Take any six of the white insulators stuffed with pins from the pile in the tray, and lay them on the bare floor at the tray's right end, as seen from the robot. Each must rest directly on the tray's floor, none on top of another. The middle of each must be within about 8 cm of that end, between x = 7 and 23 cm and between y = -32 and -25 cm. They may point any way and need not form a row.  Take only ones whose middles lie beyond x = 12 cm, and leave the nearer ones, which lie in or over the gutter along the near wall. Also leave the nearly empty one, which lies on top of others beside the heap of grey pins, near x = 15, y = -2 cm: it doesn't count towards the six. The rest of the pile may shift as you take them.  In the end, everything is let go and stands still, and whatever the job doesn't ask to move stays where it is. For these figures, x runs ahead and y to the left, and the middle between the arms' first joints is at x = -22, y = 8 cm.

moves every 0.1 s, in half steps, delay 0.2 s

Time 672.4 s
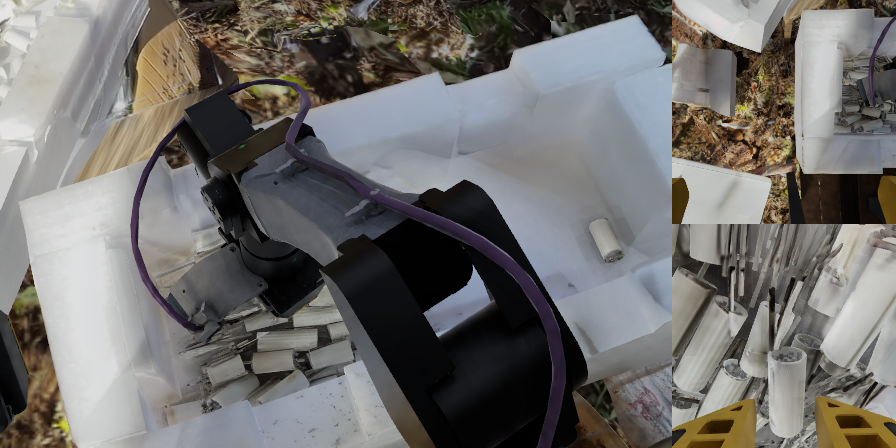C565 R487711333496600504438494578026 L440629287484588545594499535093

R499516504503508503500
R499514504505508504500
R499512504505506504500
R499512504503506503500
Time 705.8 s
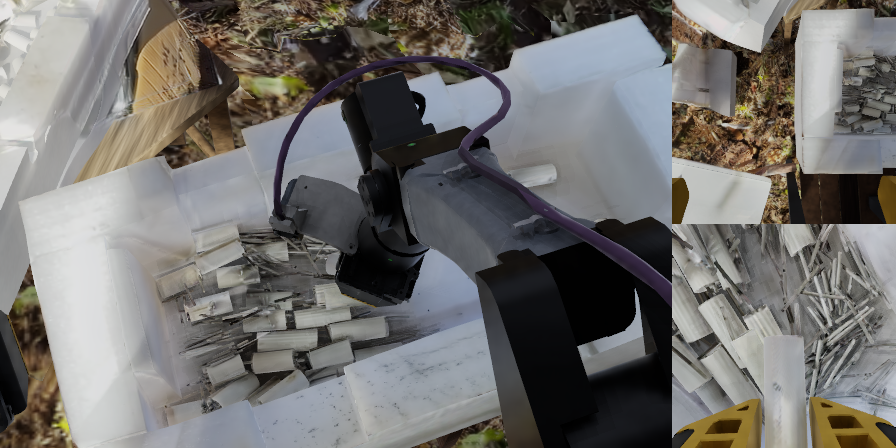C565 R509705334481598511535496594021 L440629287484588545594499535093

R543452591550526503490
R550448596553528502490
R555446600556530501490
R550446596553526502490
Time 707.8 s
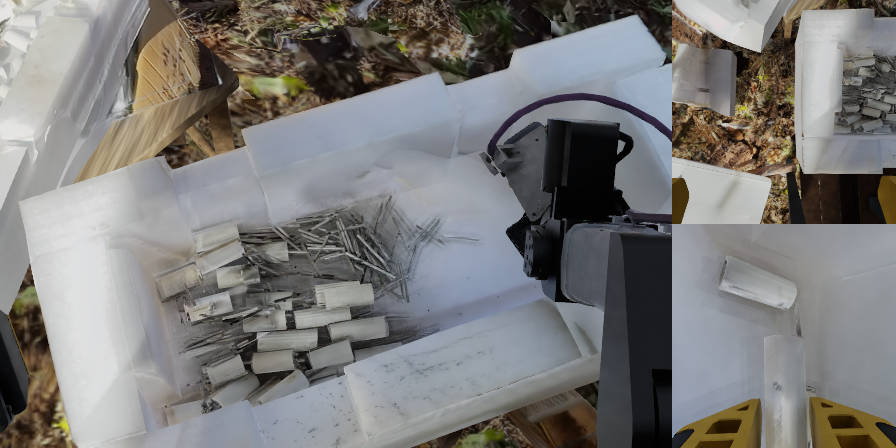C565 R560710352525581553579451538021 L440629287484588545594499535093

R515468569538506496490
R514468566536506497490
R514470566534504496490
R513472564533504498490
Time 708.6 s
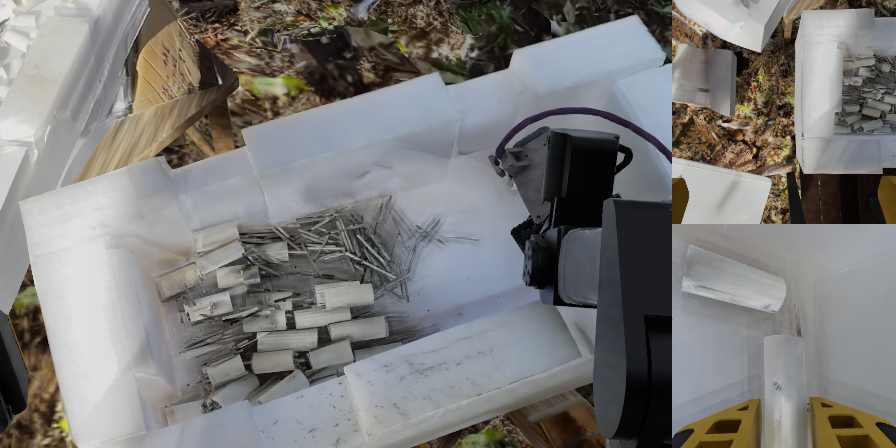C565 R563715354528578555580448532021 L440629287484588545594499535093

R504458560531500498490
R505460558529500497490
R505460558529500497490
R504460555529500499490
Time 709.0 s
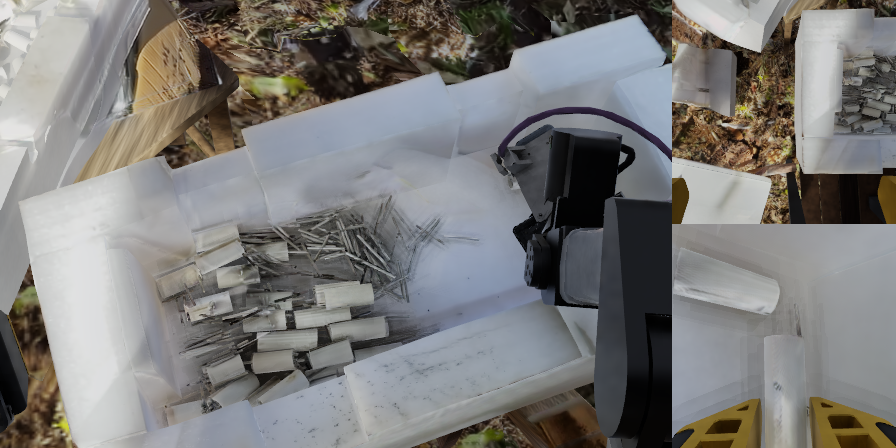C565 R563715355529578556580448531021 L440629287484588545594499535093

R504458553527500498490
R504458549525500497490
R502464542522500498490
R502476527515500500490
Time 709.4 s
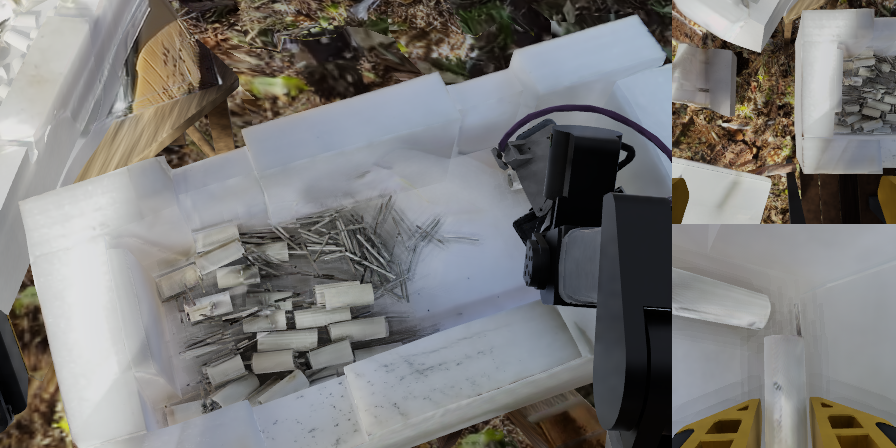C565 R563713358529575560579446529021 L440629287484588545594499535093

R501488513509500499490
R500494506
hold
hold
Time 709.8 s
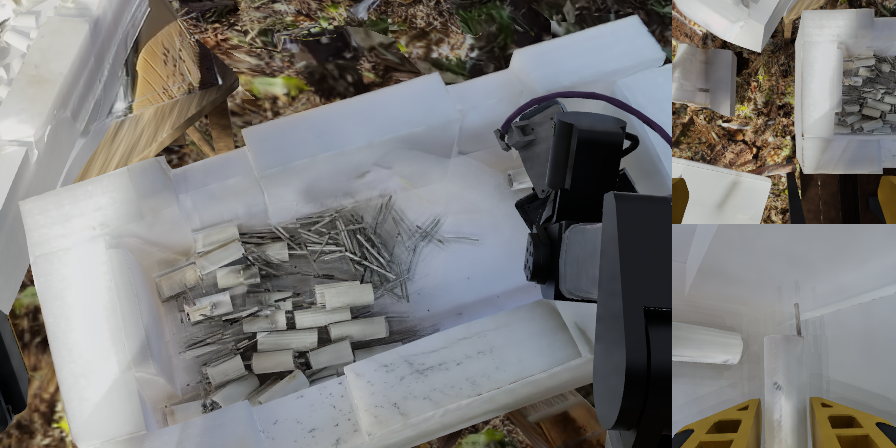C565 R564710362529569566579444524021 L440629287484588545594499535093

hold
hold
R499512497
R501520496
R502526494
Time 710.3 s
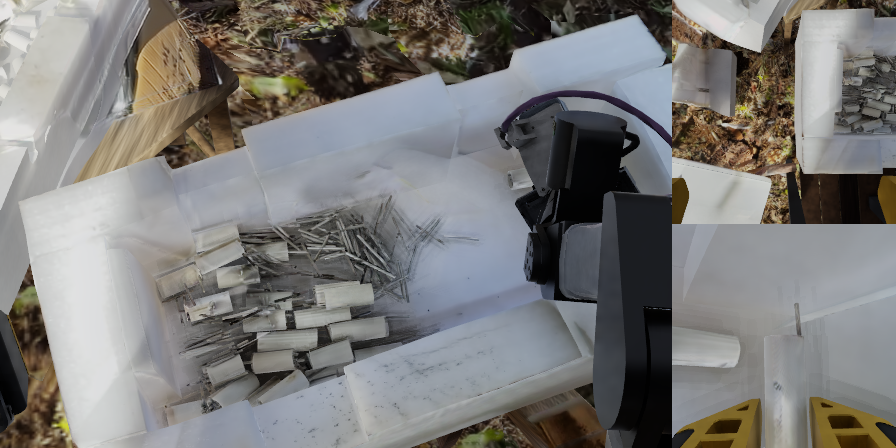C565 R564710362529569566579443524021 L440629287484588545594499535093

R503524493
R503518493
R503518493
R504522489
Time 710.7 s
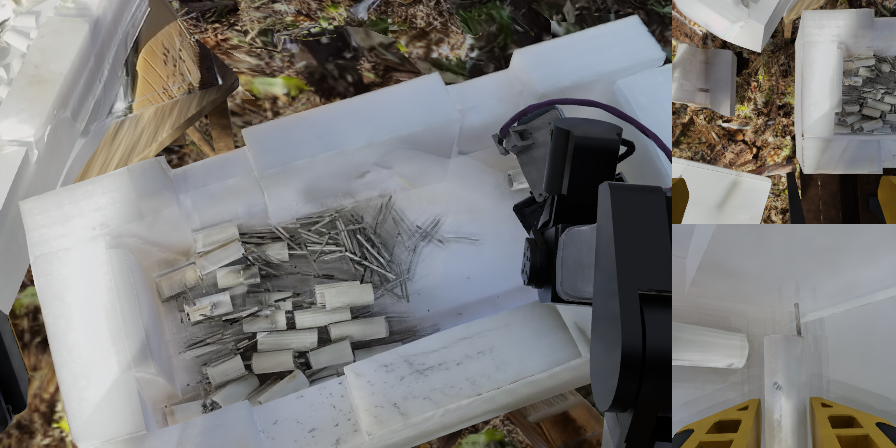C565 R564713362529569566579444524021 L440629287484588545594499535093

R503520486
R503520486
R502520486
R502518484
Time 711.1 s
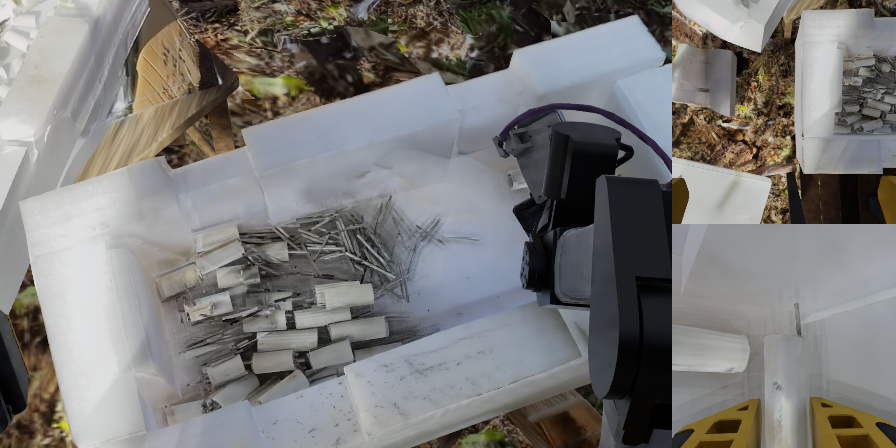C565 R564715363530568567579443523021 L440629287484588545594499535093

R500516483
R500512483
R500512483
R500512483
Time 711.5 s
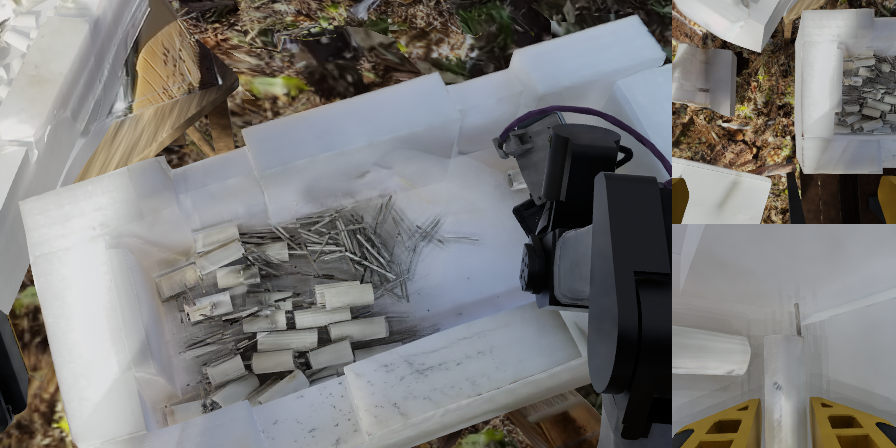C565 R564715363530568567579443523021 L440629287484588545594499535093

R501514481
R500512483
R500508489
R499502497
hold
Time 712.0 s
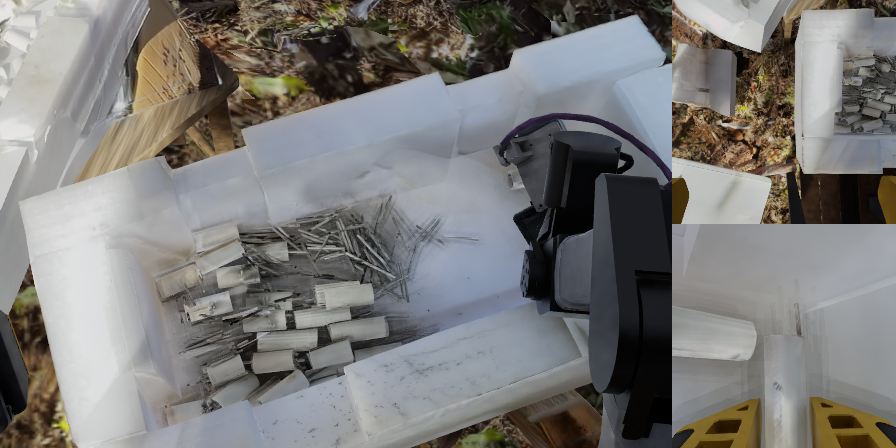C565 R565717361530569566579443523021 L440629287484588545594499535093

hold
R498500499498498499514
R498500499498498499507
hold
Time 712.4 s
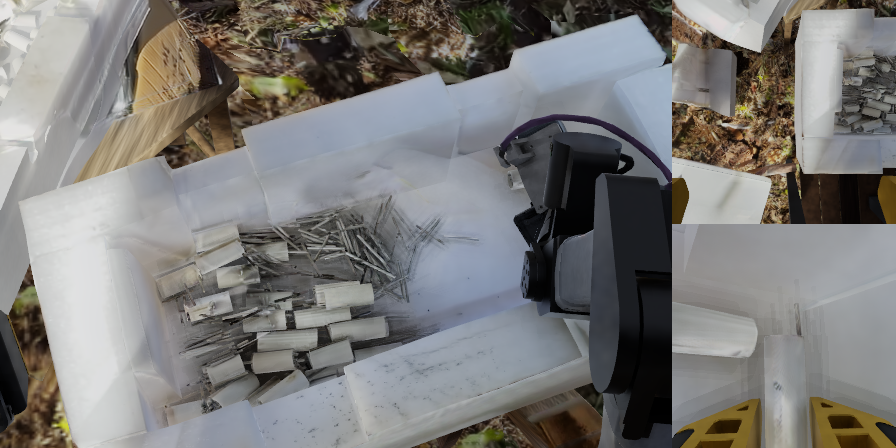C565 R565717361530569566579443523022 L440629287484588545594499535093

hold
hold
hold
hold
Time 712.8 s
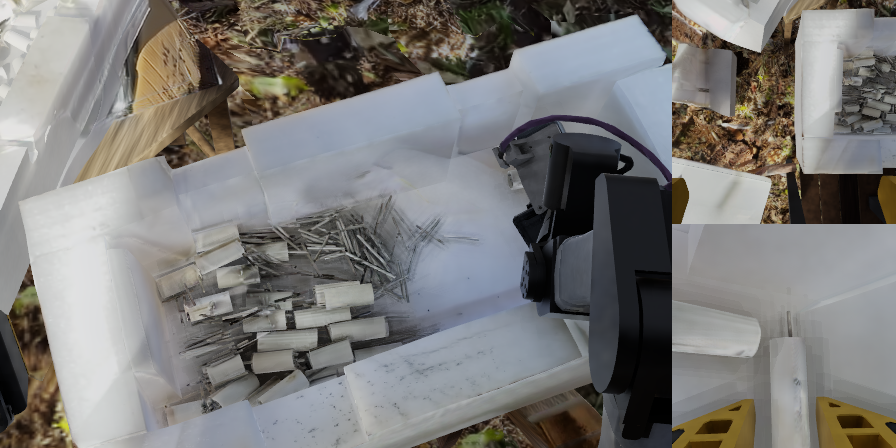C565 R564717361530569566579444524027 L440629287484588545594499535093

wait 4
R501490503502500501500
R502482505504500500500
R498474506
R494466504
R488450504
R481438499
R465430486494488500500
R448432473485478500500
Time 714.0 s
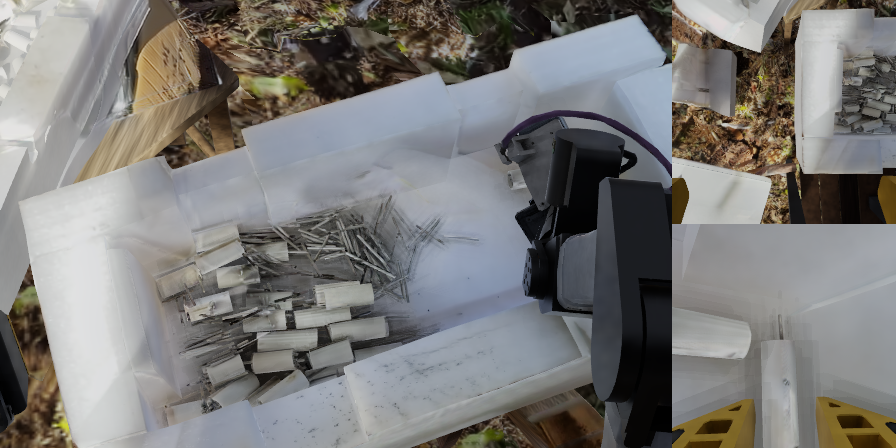C565 R565714361530568567579443523027 L440629287484588545594499535093

R426450459475468498500
R407472452470462501500
R417496455470466501500
R413506454467466502500
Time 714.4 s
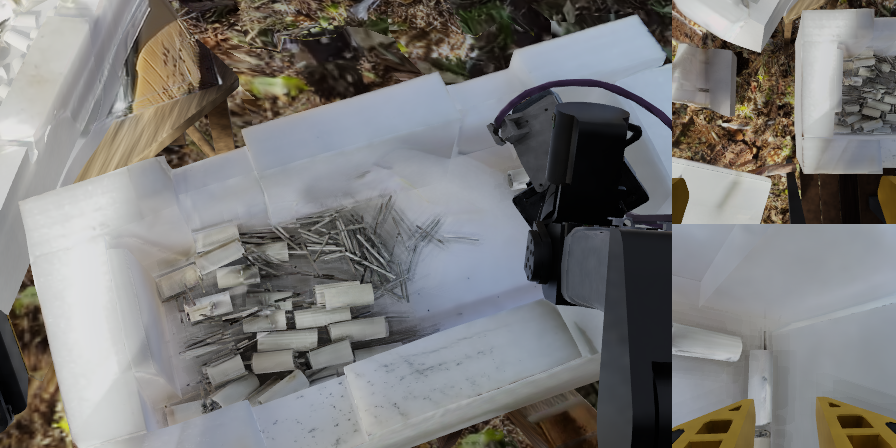C565 R560702360526569567576442530027 L440629287484588545594499535093

R412504456470464501500
R418494467476468501500
R414486472478466502500
R411484470478464502500
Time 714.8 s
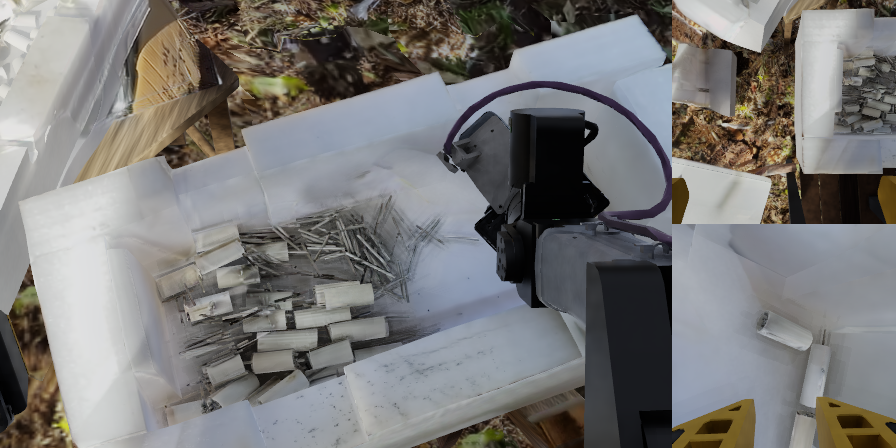C565 R548704353516579559569448551027 L440629287484588545594499535093

R421486472480468503500
R416488468477466504500
R413488465475464503500
R422488469480468503500
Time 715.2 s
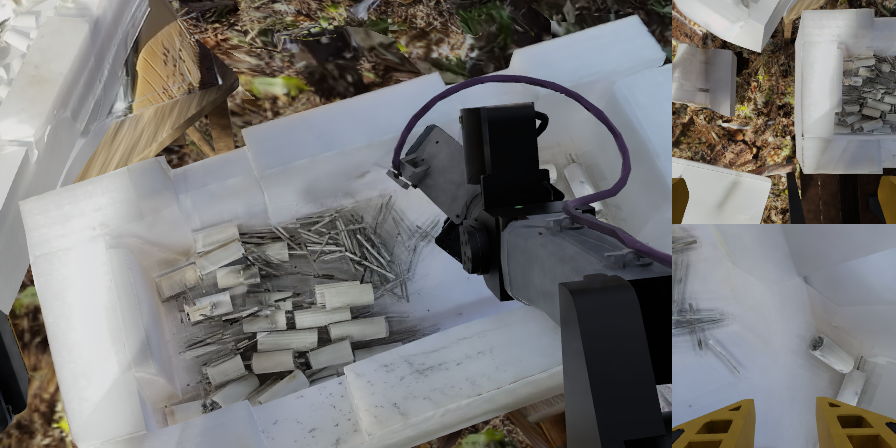C565 R537703350508585553560454565027 L440629287484588545594499535093

R416490462475466503500
R414494457471466501500
R423494462475470503500
R417502455471466501500
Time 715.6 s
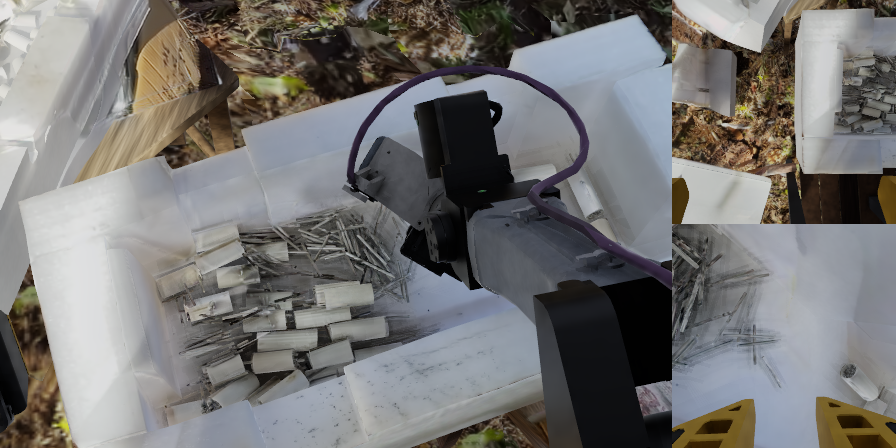C565 R527702348501589545549460577027 L440629287484588545594499535093

R417512445466464499500
R426516448468468500500
R423520445466466499500
R423522441462466498500
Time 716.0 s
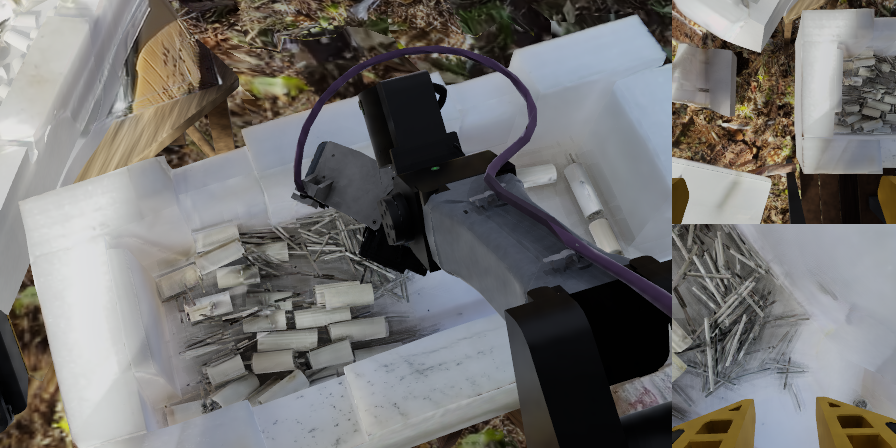C565 R515699345494592538537466587027 L440629287484588545594499535093

R431520446467470497500
R424520441464466498500
R424520437462466498500
R433520443465470497500
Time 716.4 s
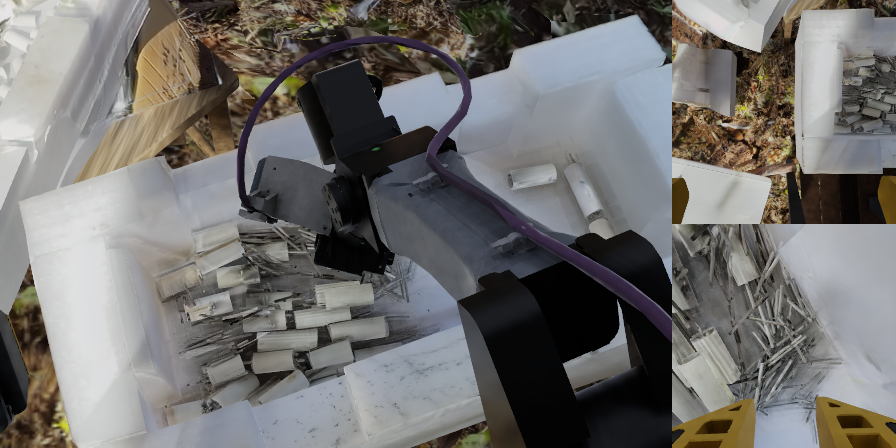C565 R503699343489595529523474594027 L440629287484588545594499535093

R437530442465468497500
R449538445465470497500
R453542451465472495500
R467534452471480497500
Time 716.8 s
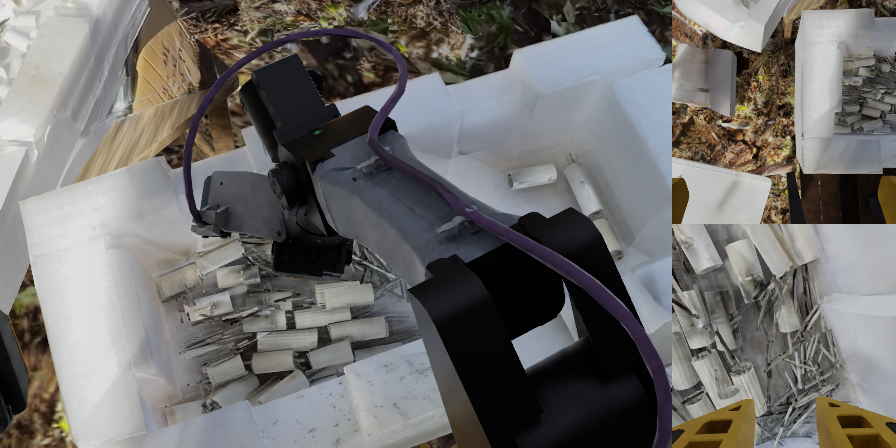C565 R493701340486597518509483598027 L440629287484588545594499535093

R477532456476484497500
R484532459477488497500
R484536465479488498500
R485536464480490496500
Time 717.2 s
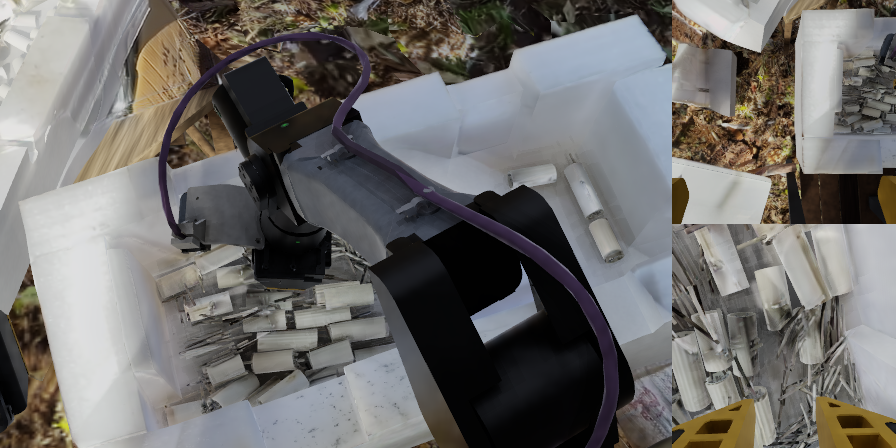C565 R488705338486599510501490599027 L440629287484588545594499535093

R485532464482490497500
R485528468484492498500
R485528468486492498500
R486528471486494498500
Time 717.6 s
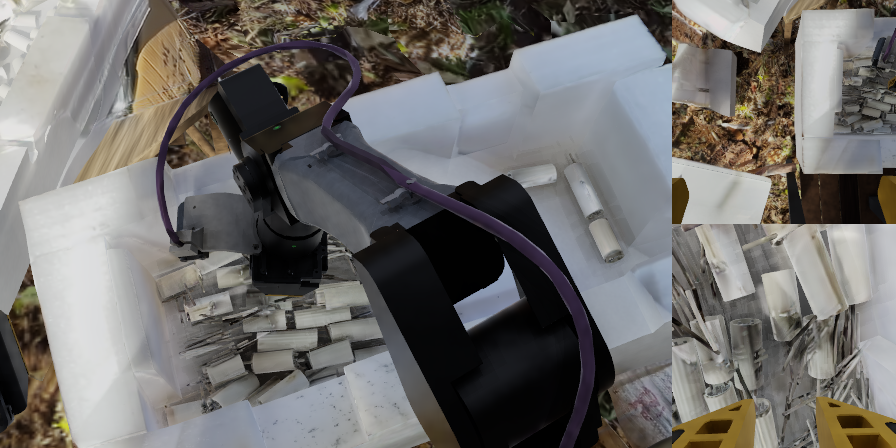C565 R488708338487599507498493600027 L440629287484588545594499535093

R486524471487494501500
R487520473488494502500
R487516473488494502500
R487516473489494500500
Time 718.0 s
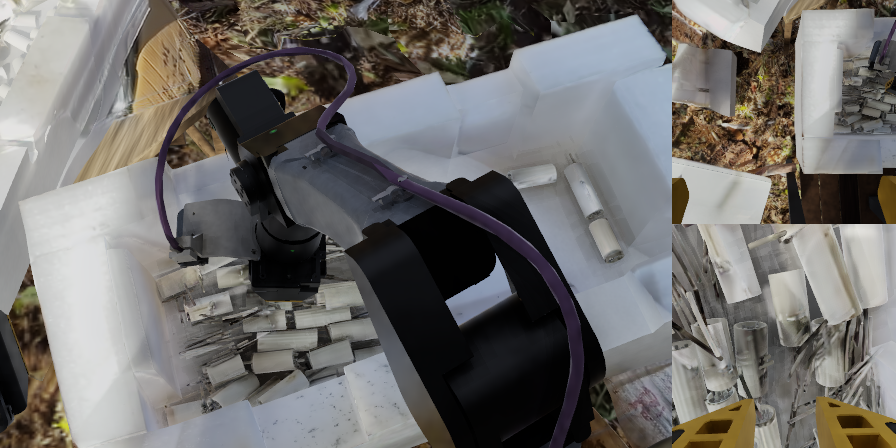C565 R488710337488599505498495600027 L440629287484588545594499535093

R490516472489494500500
R489516474489494500500
R490516477489496500500
R494512483492498499500
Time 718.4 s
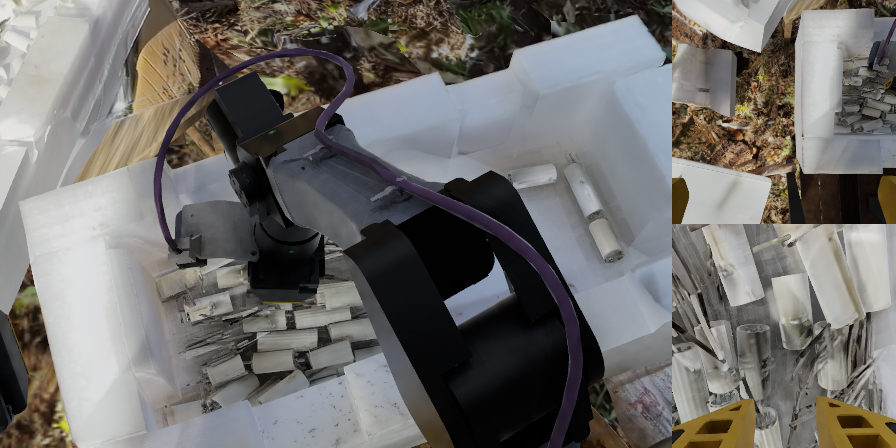C565 R487710337487599505497495600027 L440629287484588545594499535093

R500506489
R502498494
R504498495
R504498495
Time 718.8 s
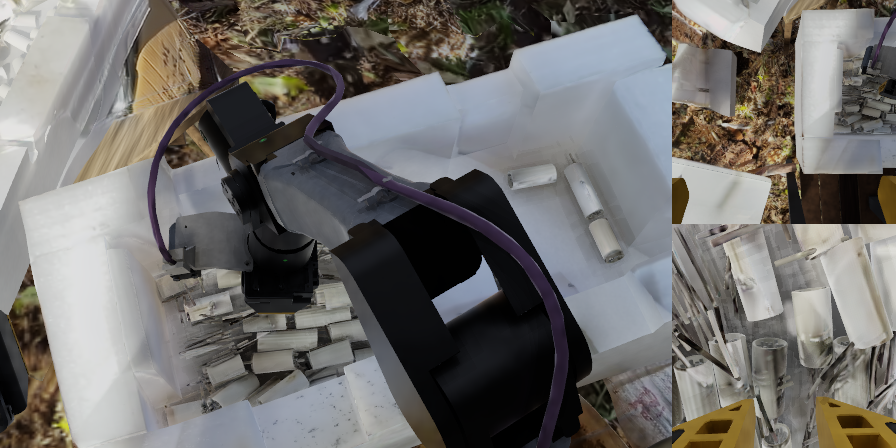C565 R485713335487599501495498600027 L440629287484588545594499535093

R503498497
R503498497
R501496498
R500496500
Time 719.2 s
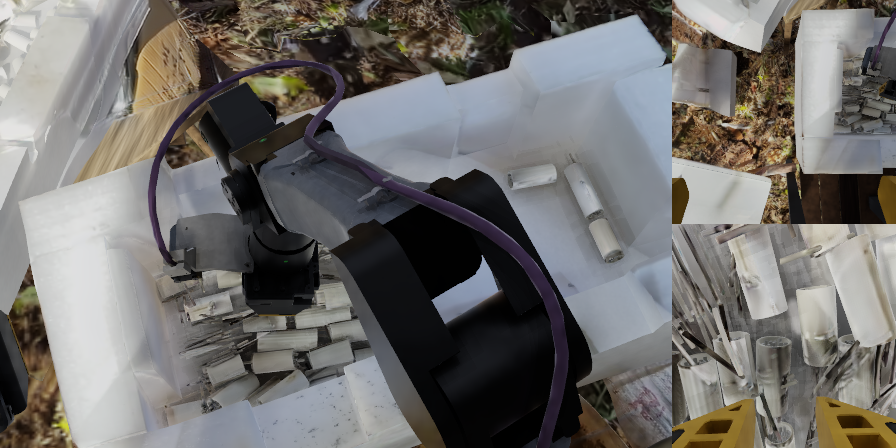C565 R486713334487599500495499600027 L440629287484588545594499535093

hold
R499496504
R499496504
R499498504
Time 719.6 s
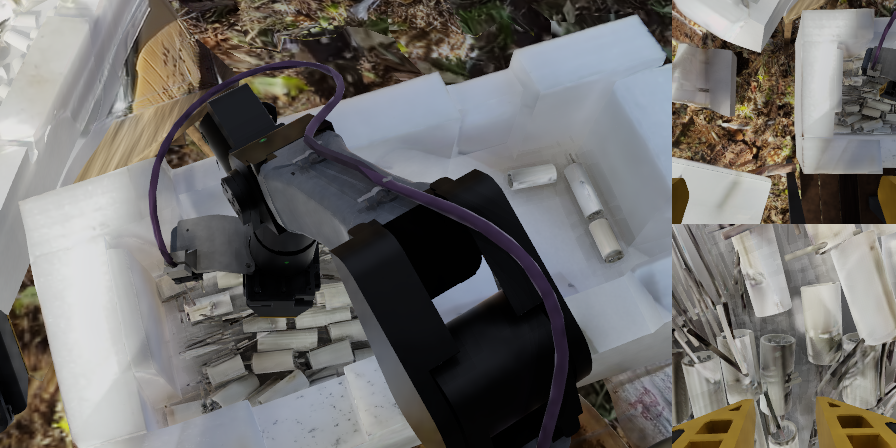C565 R486713334488599500495500600027 L440629287484588545594499535093

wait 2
R498504499498498499500
R496510499497494497500
R496512499497494497500
R498520495494494493500
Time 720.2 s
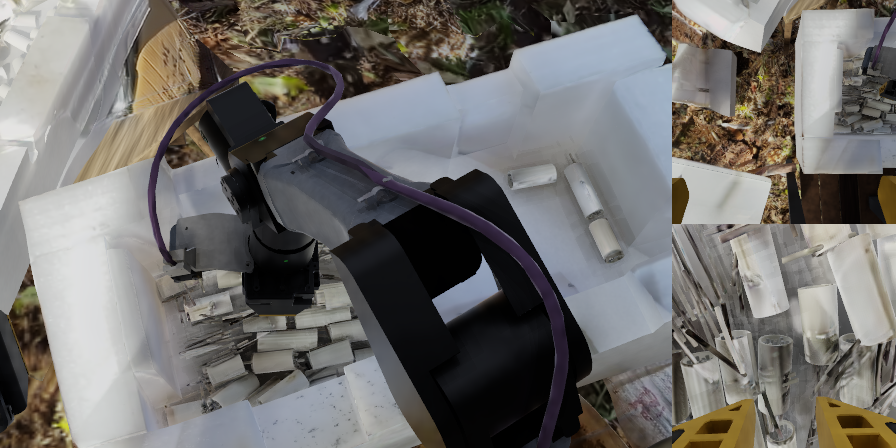C565 R486712334487599500495499600027 L440629287484588545594499535093

R502526490492492493500
R505522493492492493500
R507516492494494493500
R507512494498496495500
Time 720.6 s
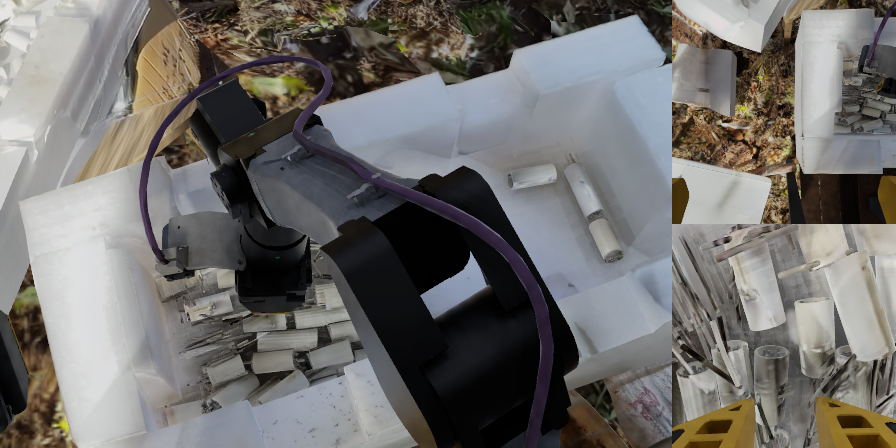C565 R484713334488599498493501600027 L440629287484588545594499535093

R507510494
R507510494
R509512495
R509510495
R508510497
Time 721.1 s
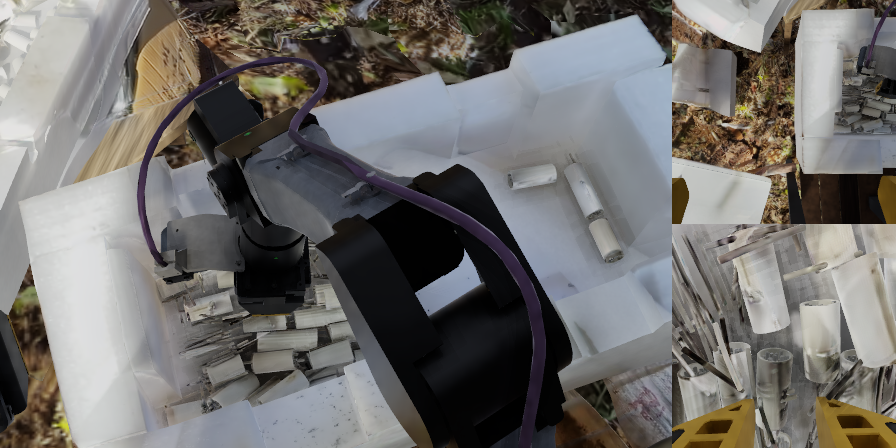C565 R484714334489599497492502600027 L440629287484588545594499535093

R508510497
R506508496
R504506495
R503504497
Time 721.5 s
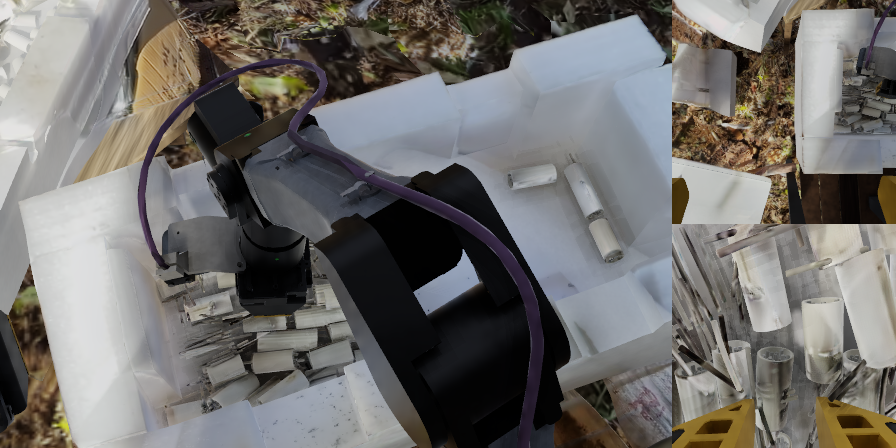C565 R484714334490599497491502600027 L440629287484588545594499535093

R503502497
R501502496
hold
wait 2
R499506502500496500500
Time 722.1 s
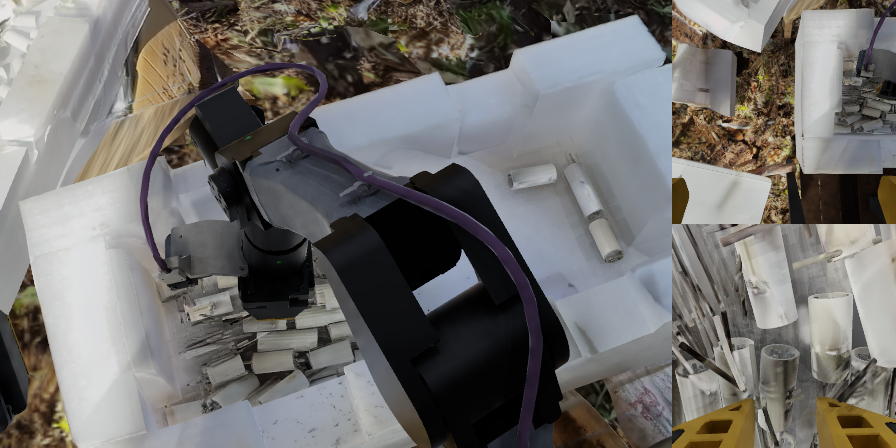C565 R485715333491600497491503600027 L440629287484588545594499535093

R499512504498492499500
R501512503498494499500
R499510508498492499500
R499512513498492499500
R498512514498492499500
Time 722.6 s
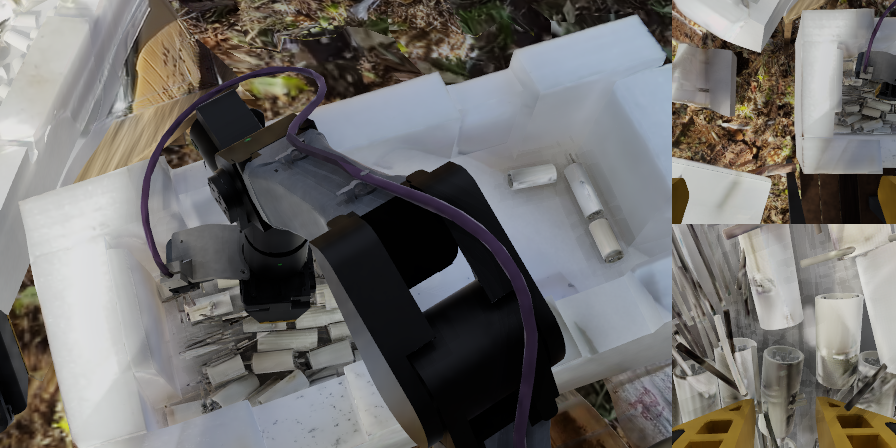C565 R485716333492600496488503599027 L440629287484588545594499535093

R501512513498492499500
R504510512496492499500
R502506512498494499500
R503504508
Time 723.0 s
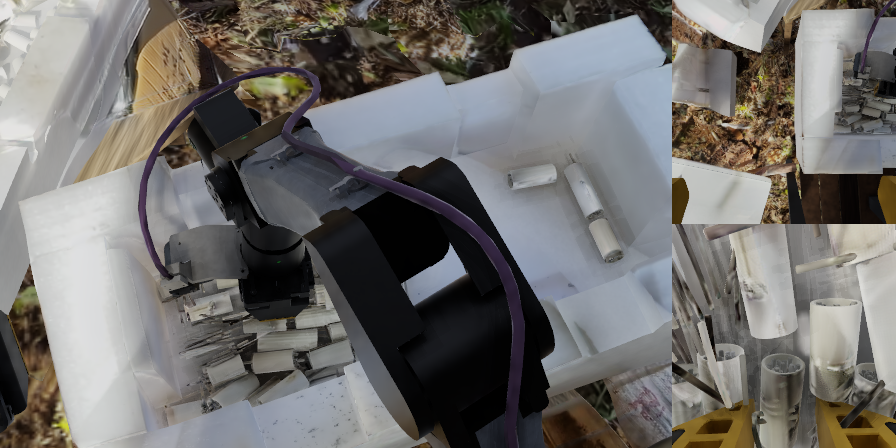C565 R485718334492600495484503599027 L440629287484588545594499535093

R502502505
R504502506
R502502505
R504502506
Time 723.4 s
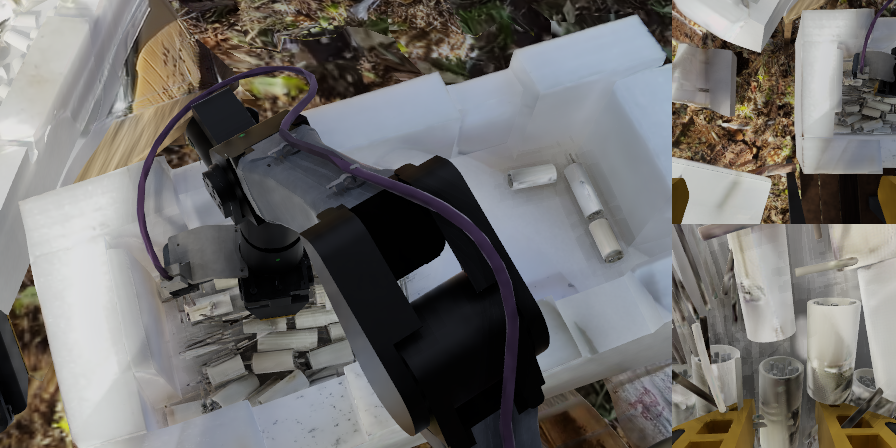C565 R485719335493600495482504598027 L440629287484588545594499535093

R502502505
R502502505
R502500505
R502500505
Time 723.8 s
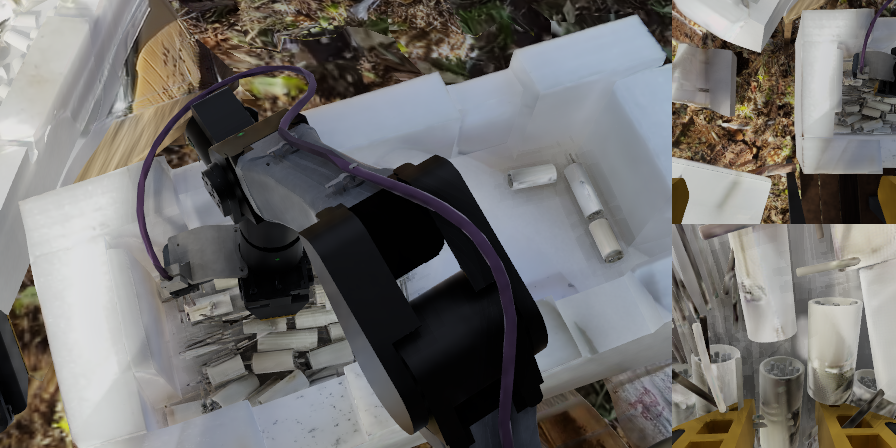C565 R485719335493600494481504598027 L440629287484588545594499535093

R502500505
R500500504
R500500504
R500500504
R500500504
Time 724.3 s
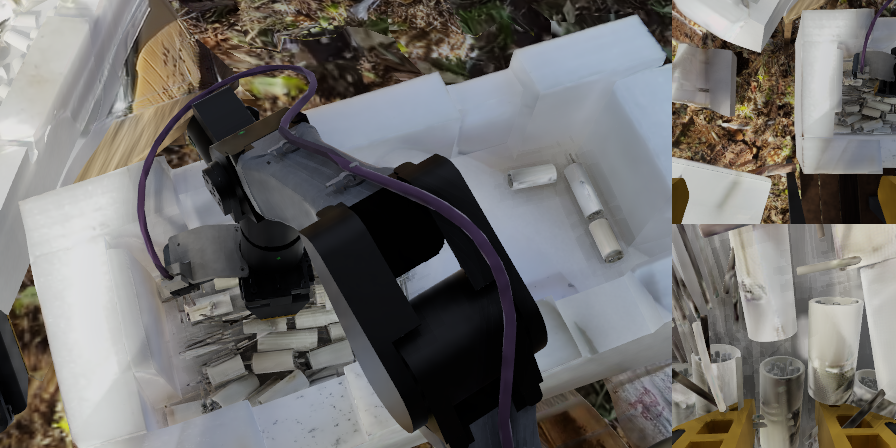C565 R485719335493600494481505598027 L440629287484588545594499535093

R501500503502502501493
R500500500502502501493
R498498499502500501486
R494496500502500501488
R491488501504500501493
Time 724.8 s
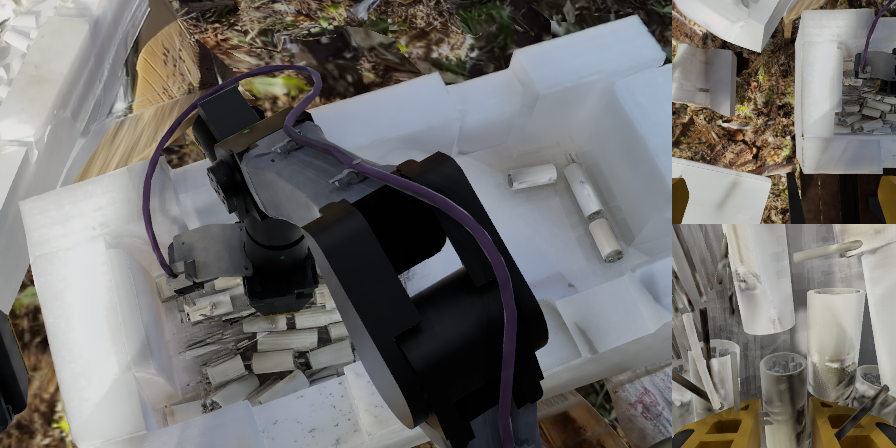C565 R486719335493600493482506598020 L440629287484588545594499535093

R490478504507500503493
R490472504507500503493
R490466504507500503490
R490456504507500503490
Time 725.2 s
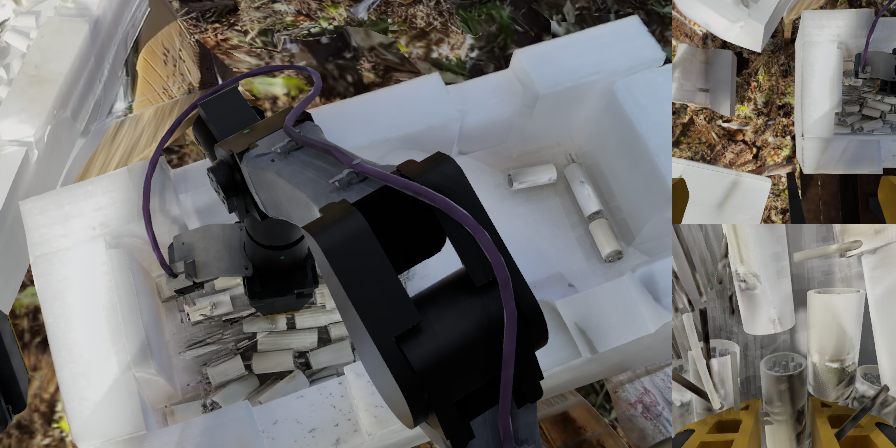C565 R486719335493600493482506598020 L440629287484588545594499535093

R490446504507500503490
R494430504507500503490
R499412504509500504490
R517390507514500503490
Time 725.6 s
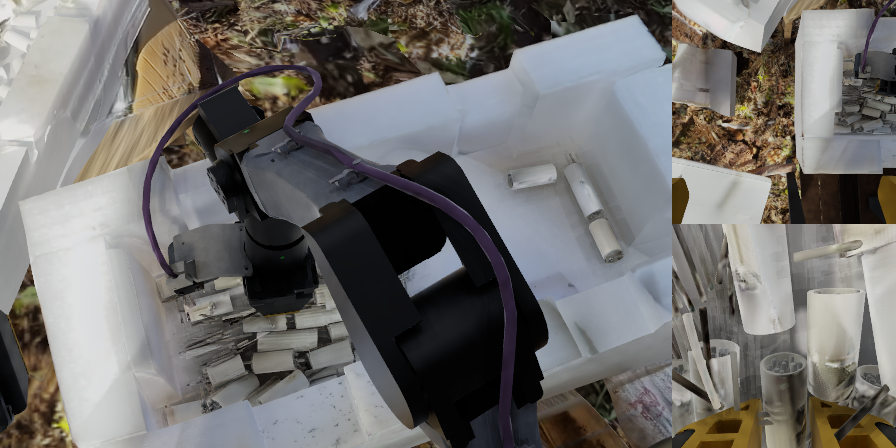C565 R486719335493600493482506598020 L440629287484588545594499535093

R534374512517498505490
R558384517517498505490
R577408512514498502490
R578434504511496500490
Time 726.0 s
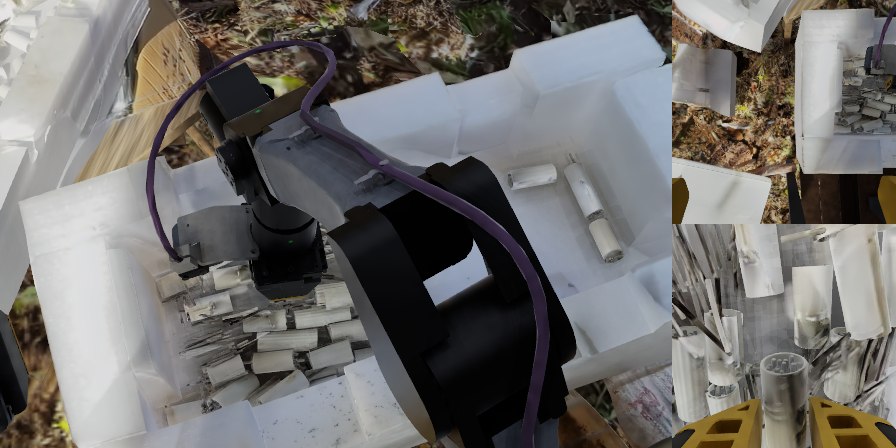C565 R489710337492600497483501598020 L440629287484588545594499535093

R579452502511494500490
R577458507513492501490
R575458517516492502490
R574458530522492505490
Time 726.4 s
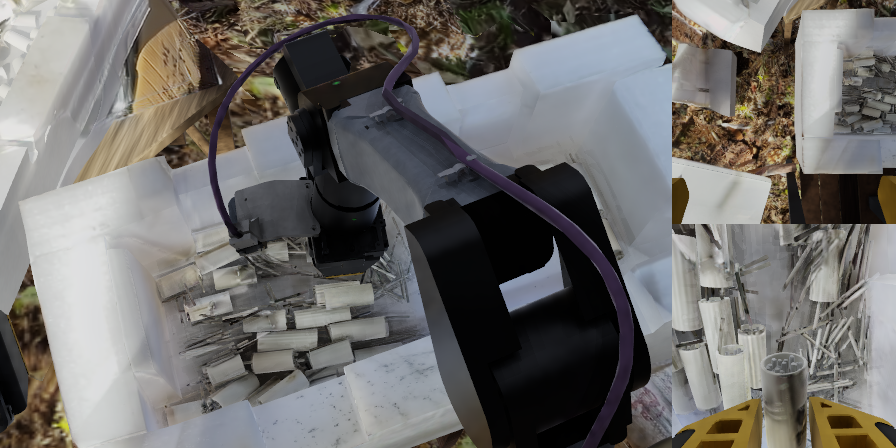C565 R503705340492600500484499599020 L440629287484588545594499535093

R572458536524492505490
R569458539526492504490
R568456540528490505490
R568458540528490505490
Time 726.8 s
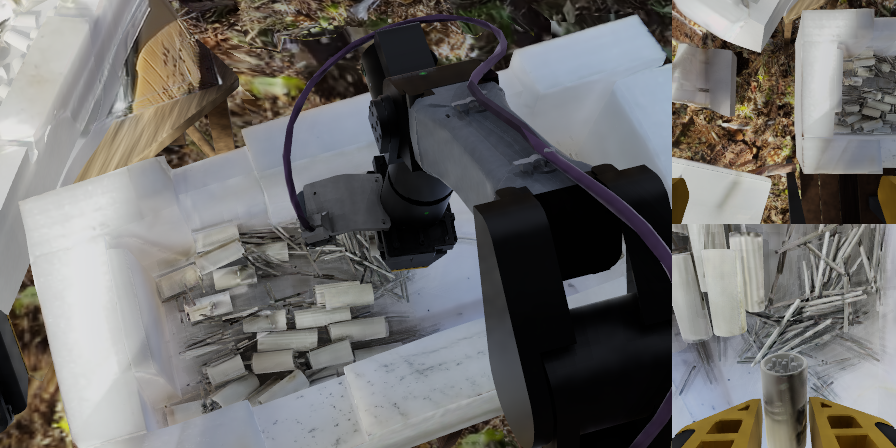C565 R518705342492600502485497599020 L440629287484588545594499535093

R567458542528490505490
R566458544528490505490
R564458543527490507490
R563458541527490507490
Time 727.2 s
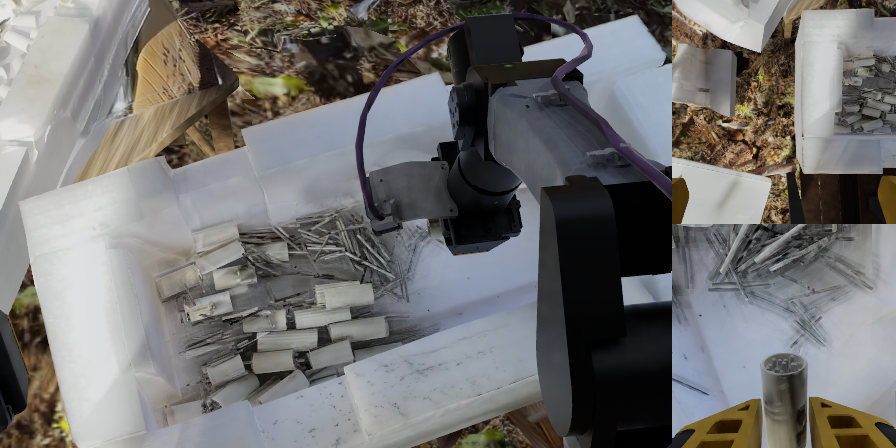C565 R532704347492599507485491598020 L440629287484588545594499535093

R562462544527490507490
R560464548527490507490
R546466547526490506490
R535480551526490506490
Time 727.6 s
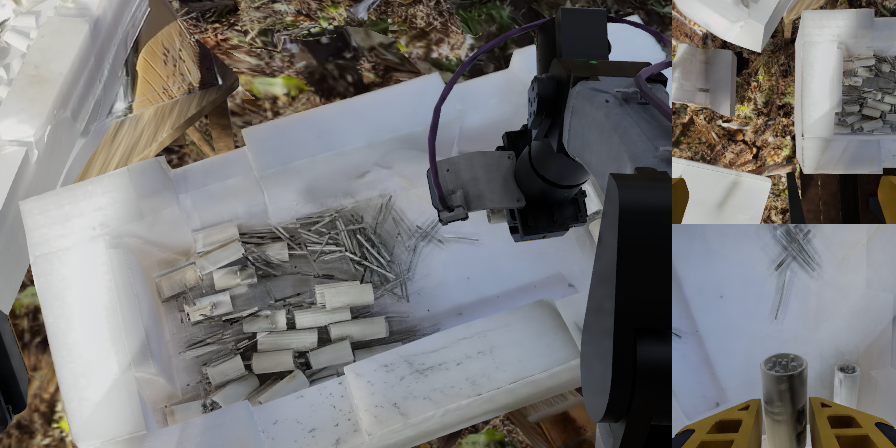C565 R546704350492599513485486598020 L440629287484588545594499535093

R522496552523490507490
R515508549521490506490
R506512543517492505490
R496504542517494505490
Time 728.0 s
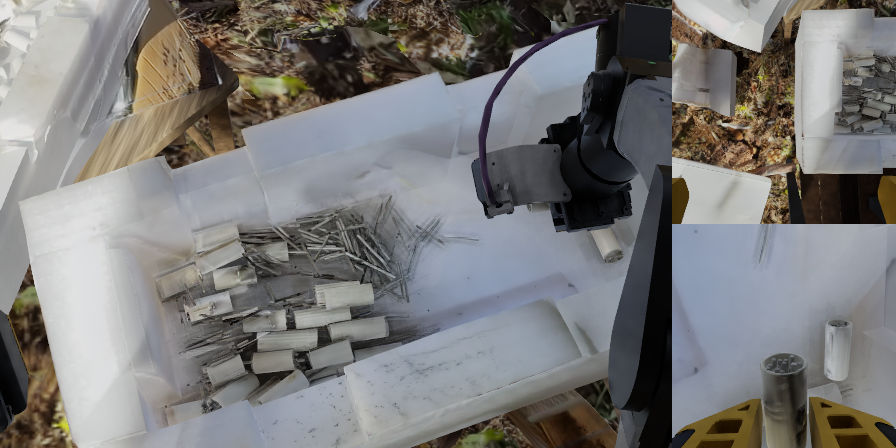C565 R555705354490598518483481597020 L440629287484588545594499535093

R491498539517494505490
R491494539517496505490
R492492536517496505490
R491494533516496504490
